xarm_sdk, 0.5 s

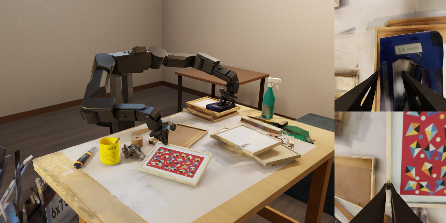R 525 -172 80, 21 36 -91, 35 -90 -28, 9. L 365 517 70, 6 -51 -86, -100 3 -9, 54. Camera 1662 -1186 806, -70 63 -34, 67 74 0
right.set_servo_cartesian([525.4, -171.8, 80.1, -163.1, -18.0, 15.7])
right.set_gripper_position(74)
left.set_servo_cartesian([365.4, 517.0, 70.4, -174.2, -30.2, -94.7])
left.set_gripper_position(463)

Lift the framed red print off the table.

right.set_servo_cartesian([525.3, -171.8, 79.8, -163.2, -18.0, 15.8])
right.set_gripper_position(0)
left.set_servo_cartesian([372.9, 505.6, 104.4, -175.0, -35.8, -92.4])
left.set_gripper_position(479)
